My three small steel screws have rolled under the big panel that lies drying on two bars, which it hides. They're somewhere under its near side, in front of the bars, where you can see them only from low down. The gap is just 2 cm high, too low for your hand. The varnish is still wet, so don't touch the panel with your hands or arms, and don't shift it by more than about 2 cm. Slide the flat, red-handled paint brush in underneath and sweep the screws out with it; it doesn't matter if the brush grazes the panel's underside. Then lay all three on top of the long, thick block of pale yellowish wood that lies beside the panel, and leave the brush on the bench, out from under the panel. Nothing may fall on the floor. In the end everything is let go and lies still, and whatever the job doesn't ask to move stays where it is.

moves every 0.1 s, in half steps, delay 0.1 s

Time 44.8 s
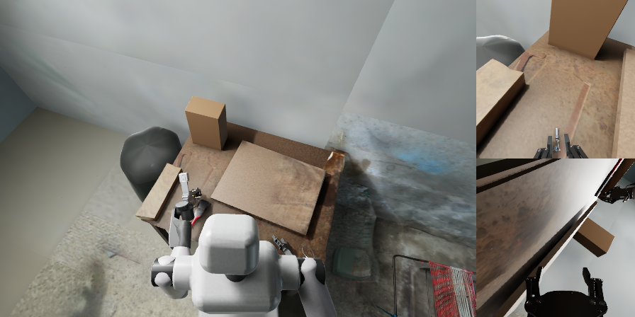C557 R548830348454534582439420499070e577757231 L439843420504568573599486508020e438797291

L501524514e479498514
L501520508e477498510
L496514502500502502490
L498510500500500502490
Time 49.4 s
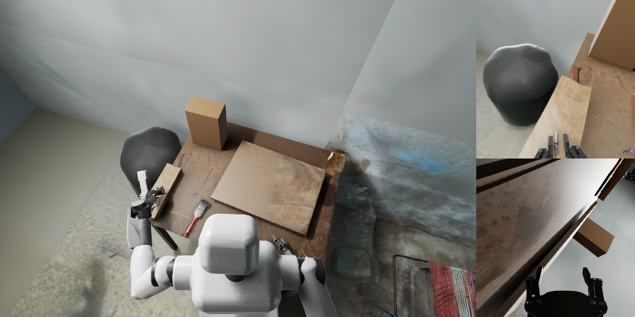C557 R548830348454534582439420499070e577757231 L392832417505568573599486507017e406786290

L544480500500536502500
L566492498500552500500
L572504495498560502500
L578506497498564504500
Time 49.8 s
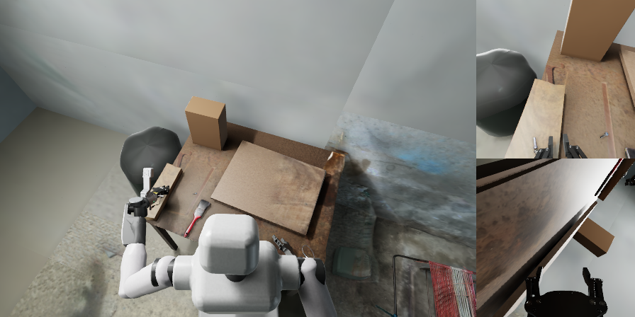C557 R548830348454534582439420499070e577757231 L404829417526567569596485478017e398780291

L580510498500566504500
L580516500500566502500
L579528503500566502500
L577534507500564502500
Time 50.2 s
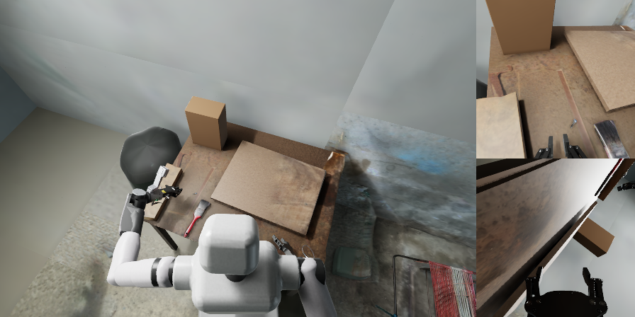C557 R548830348454534582439420499070e577757231 L422832415555568549575486435017e391772302

L569532508500554500500
L561526510502544500500
L539516508502530500500
L525508508500518500500
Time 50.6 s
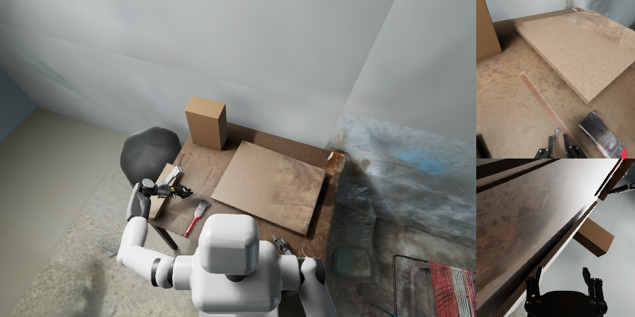C557 R548830348454534582439420499070e577757231 L436839415569568525546486412017e396772318

L509502507500506500500
L505498506
L500496504
L500496504e494492505
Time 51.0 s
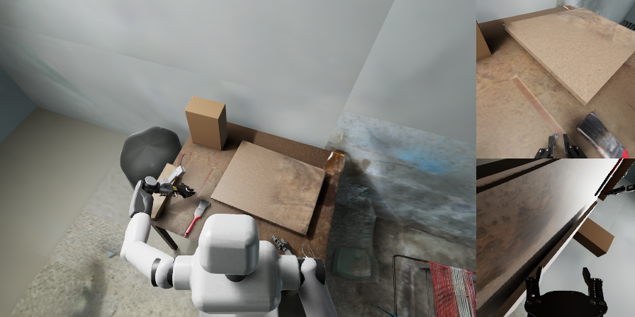C557 R548830348454534582439420499070e577757231 L438840415570568521541486410017e398771322

L500496504
L496500502
L498498502
hold
